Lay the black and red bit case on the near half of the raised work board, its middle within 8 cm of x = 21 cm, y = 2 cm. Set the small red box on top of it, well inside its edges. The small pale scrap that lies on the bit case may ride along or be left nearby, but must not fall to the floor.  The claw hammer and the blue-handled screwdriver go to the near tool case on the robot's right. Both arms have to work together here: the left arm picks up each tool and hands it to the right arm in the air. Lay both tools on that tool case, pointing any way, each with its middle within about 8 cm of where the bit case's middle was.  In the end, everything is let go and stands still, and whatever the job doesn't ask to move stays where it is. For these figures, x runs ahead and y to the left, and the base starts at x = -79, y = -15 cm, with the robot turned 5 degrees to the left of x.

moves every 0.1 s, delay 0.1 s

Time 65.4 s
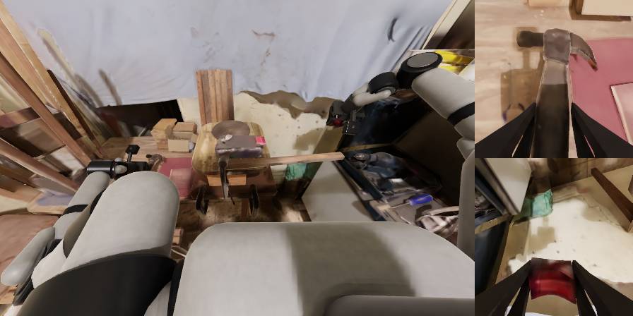C545 R600575379504593537402497518046e611533284 L380631364501574567600499499041e419577258

R466484501497491501490
R465483500497491501490
R464484497497492500490e488478508
R465484497497493500490e488477507
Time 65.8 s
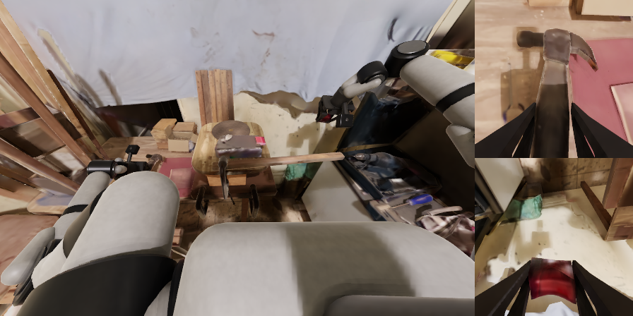C545 R587571378500595531400498506046e607528288 L380631364501574567600499499041e419577258

R464484497498494500490
R464484497498494500490
R464488494497495500490
R463489493497495500490
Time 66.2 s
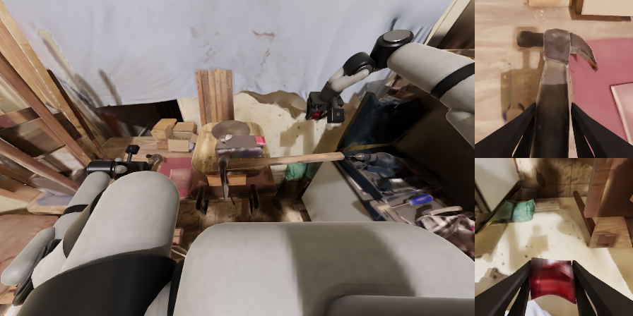C545 R573567375497596526400498498046e603521290 L380631364501574567600499499041e419577258

R465489493498496500490
R464490493498497500490
R464493491498497499490
R462493489499496499490
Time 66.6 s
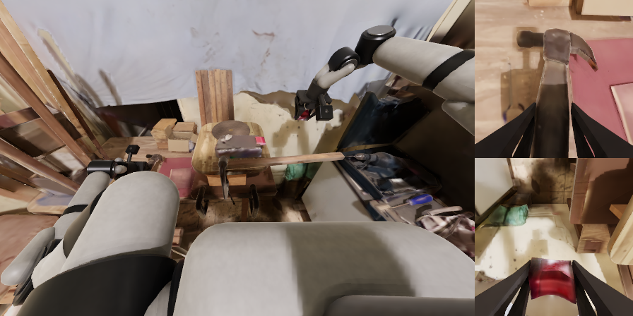C545 R562565371497597523400498495046e600517291 L380631364501574567600499499041e419577258

R462493489499497500490
R463494489499498500490
R463496488
R463497487500498500490e490488501
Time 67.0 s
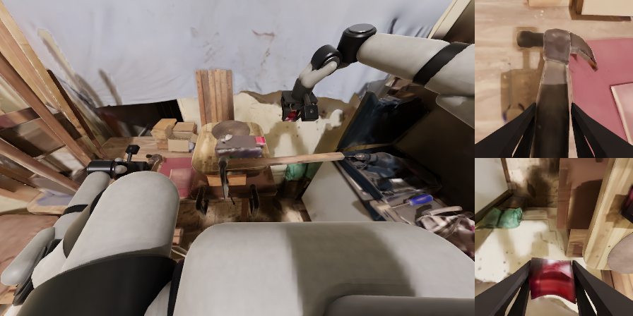C545 R548564367497598520400498493046e597514291 L380631364501574567600499499041e419577258

R463497486e490488501
R463496487
R462497486
R464501485501500500490
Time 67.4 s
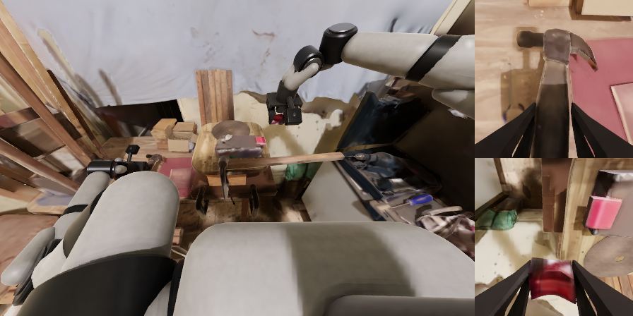C545 R532564360497598520400498492046e594511292 L380631364501574567600499499041e419577258

R465503485
R464501485502500500490
R464502484503501500490e489491502
R466504484503501499490e489491502
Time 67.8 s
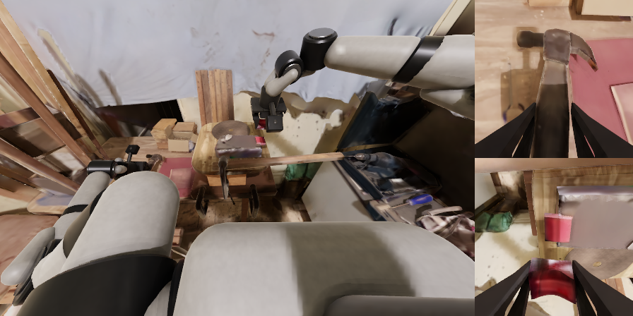C545 R520566354498598522400499495046e591510293 L380631364501574567600499499041e419577258

R477500491
R480499493503500501490
R481501493503502501490
R480502491503501500490
